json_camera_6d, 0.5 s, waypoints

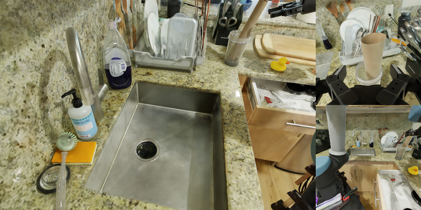R 492 -400 817, -88 7 47, 36 -55 76, 85. Camera 673, 2 -73 -68
{"arm": {"position": [0.492, -0.400, 0.817], "rotation": [-0.310, -0.834, -0.457, 0.358, -0.548, 0.756], "gripper": 0.085}}

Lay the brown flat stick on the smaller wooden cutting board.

{"arm": {"position": [0.495, -0.402, 0.821], "rotation": [-0.308, -0.826, -0.472, 0.353, -0.560, 0.750], "gripper": 0.085}}
